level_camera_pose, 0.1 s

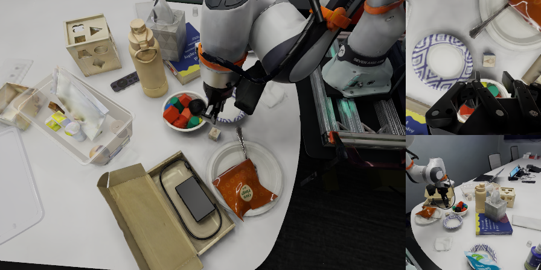R 39 549 347, 0 100 0, -45 0 -89, 44. Camera 666, 0 89 46, 100 0 0
R510637337500600500455500411044

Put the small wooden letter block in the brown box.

R510642334501600500455500411044
